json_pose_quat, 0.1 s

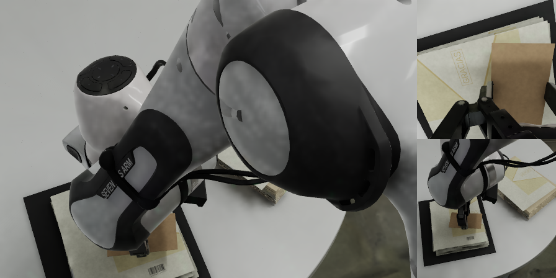R 461 239 90, -9 -3 -100, -99 8 9, 62. Camera 1 217 1032, 54 -9 -84, -17 -98 0
{"arm": {"position": [0.461, 0.239, 0.090], "rotation": [0.044, 0.679, -0.733, -0.021], "gripper": 0.062}}

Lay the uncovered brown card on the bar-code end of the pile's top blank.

{"arm": {"position": [0.440, 0.261, 0.069], "rotation": [0.032, 0.763, -0.645, -0.026], "gripper": 0.048}}
